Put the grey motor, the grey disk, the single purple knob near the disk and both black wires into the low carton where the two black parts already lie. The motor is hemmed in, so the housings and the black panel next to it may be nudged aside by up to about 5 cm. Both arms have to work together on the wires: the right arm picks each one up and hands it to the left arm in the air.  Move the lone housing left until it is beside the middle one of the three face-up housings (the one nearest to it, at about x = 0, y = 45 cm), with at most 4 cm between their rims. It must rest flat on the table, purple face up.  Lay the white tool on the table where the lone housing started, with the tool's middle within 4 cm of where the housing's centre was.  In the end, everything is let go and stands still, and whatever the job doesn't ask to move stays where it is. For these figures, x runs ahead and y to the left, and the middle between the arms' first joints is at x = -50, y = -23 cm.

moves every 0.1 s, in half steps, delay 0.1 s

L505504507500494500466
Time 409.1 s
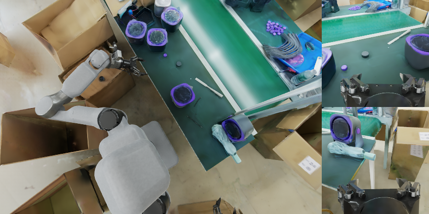C577 R587746174549559564580499440088e462711109 L474743369578561513516500401088e356706292

L509508511499488501466
L522518520496474502476e499484510
L531524531494462503493e501488520
L540540534493452507500
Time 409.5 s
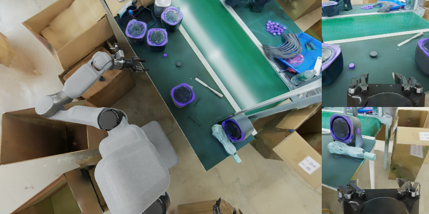C577 R587746174549559564580499440088e462711109 L476746374575562525532499405055e357706294

L550538540495446506500
L554544539492442506500e532488610
L554548544490438508500e553478646
L555554550489434509500e585470680
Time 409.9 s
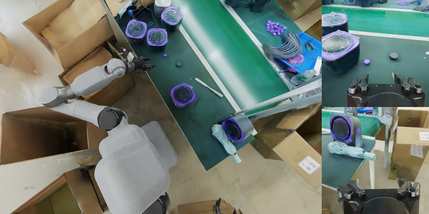C577 R587746174549559564580499440088e462711109 L484752384560565547564497423054e362704308

L555560550488430510500e621458703
L552564550488426513500e661440709
L549562550488430513500e691420691
L549550550492444512500
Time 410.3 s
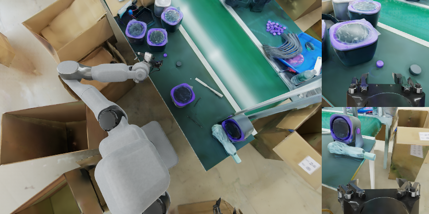C577 R587746174549559564580499440088e462711109 L495761394529571564593495463054e383696341

L539546558495450509500
L529542554496462507500
L519540550497472506500e603466532
L506530535499484504500e559476516
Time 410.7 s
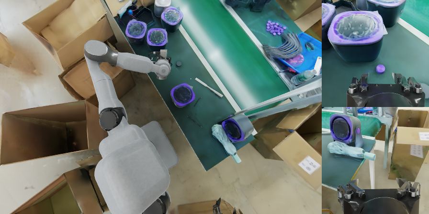C577 R587746174549559564580499440088e462711109 L503770404505575566600499494054e414685360

L501516525501494501500
L498508511
L497506503
hold
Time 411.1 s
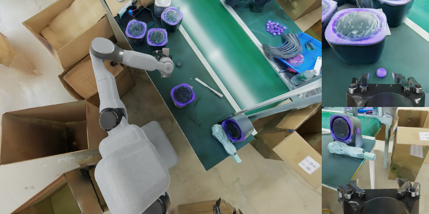C577 R587746174549559564580499440088e462711109 L504773408501575566600500499054e421682362

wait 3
L501504501
L502506504
L502508507
L502508507
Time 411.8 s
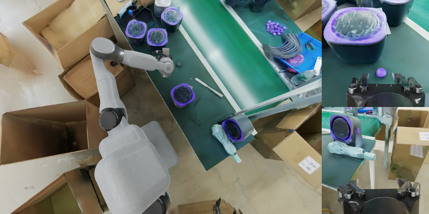C577 R587746174549559564580499440088e462711109 L504774409501575566600500499054e421682362

L502508507
L500508506
L500508506
L502508507e511490502
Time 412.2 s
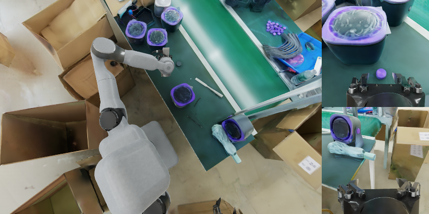C577 R587746174549559564580499440088e462711109 L504776410501575566600500499054e422682362

L502508507e513488501
L502504507
L502506507
L503506508
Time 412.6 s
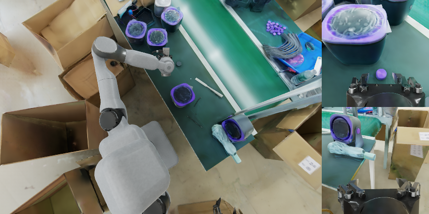C577 R587746174549559564580499440088e462711109 L504778411500575566600500499054e424681362

L502508507
L502506504
L500508503
L500508500
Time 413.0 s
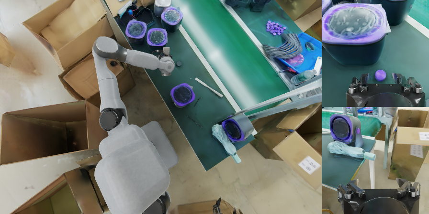C577 R587746174549559564580499440088e462711109 L505779412501575566600500499054e425681362

L499510499
L501510499
L500510500
L500510500
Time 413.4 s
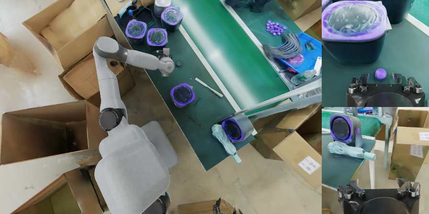C577 R587746174549559564580499440088e462711109 L505781412501575566600500499054e425682362

L500510500
L500500500
L500500500
L500498500
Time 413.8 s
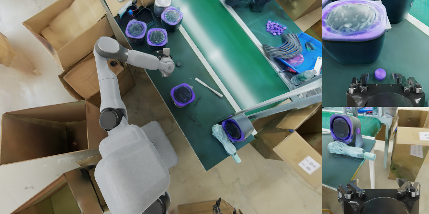C577 R587746174549559564580499440088e462711109 L505781413501575566600500499054e426682363

hold
L500498500500500500460
L500496500500500500460
L500498500500500500460
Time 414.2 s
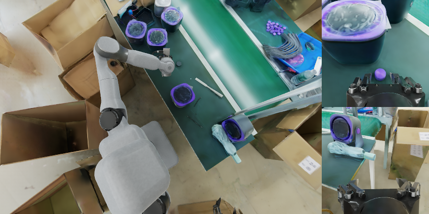C577 R587746174549559564580499440088e462711109 L505781413501575566600500499034e426682363

L499498499500498500476
L499498499500498500476
L500500500500500500476
hold
